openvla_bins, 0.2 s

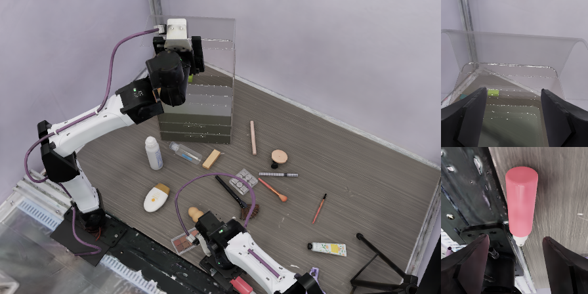R 42 358 1134, 0 54 84, 67 -62 40, 56. L -89 -252 1040, 7 -85 53, 99 2 -10, 56. Camera 1215, 0 -54 -84

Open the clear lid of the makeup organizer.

128 128 128 128 128 128 160 129 130 130 131 127 128 161
